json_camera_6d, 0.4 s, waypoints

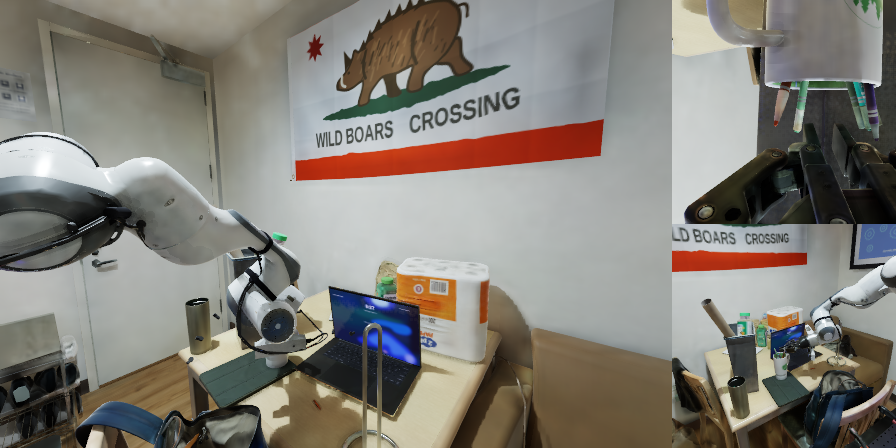R -202 282 883, -24 20 95, -97 5 -26, 18. Camera 582, -2 -99 -12
{"arm": {"position": [-0.202, 0.282, 0.883], "rotation": [0.100, 0.978, -0.183, -0.965, 0.051, -0.256], "gripper": 0.018}}

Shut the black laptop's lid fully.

{"arm": {"position": [-0.192, 0.248, 0.880], "rotation": [0.093, 0.976, -0.196, -0.970, 0.044, -0.240], "gripper": 0.017}}
